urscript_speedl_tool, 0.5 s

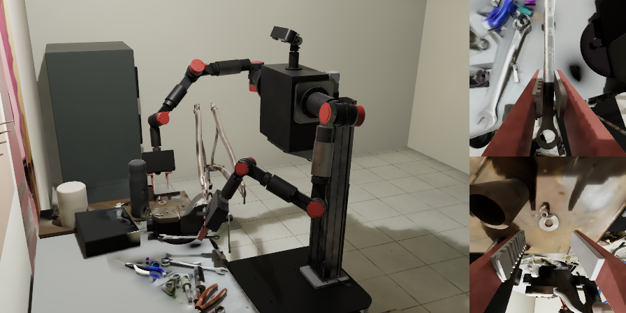R -324 820 1855, 10 94 -32, 95 1 31, 51. L -119 826 1445, -50 87 -1, -5 -1 100, 11. Camera 889, 0 34 94, 100 0 0

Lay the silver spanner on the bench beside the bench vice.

speedl(in_tool([0.000, 0.000, 0.000, 0.00, 0.00, 0.00]), a=5) # right
rq_move(66) # right
speedl(in_tool([-0.068, 0.001, 0.096, 0.05, -0.02, -0.06]), a=5) # left
rq_move(255) # left
